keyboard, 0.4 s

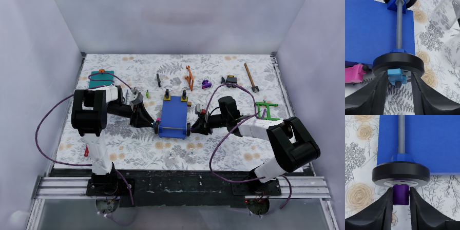R 87 871 437, -91 40 7, 9 2 100, 17. L -103 855 462, 97 18 -15, -8 -32 -94, 25. Camera 937, -1 86 50, 100 1 0

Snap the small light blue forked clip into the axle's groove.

R> x17 L> a11 r15 w6
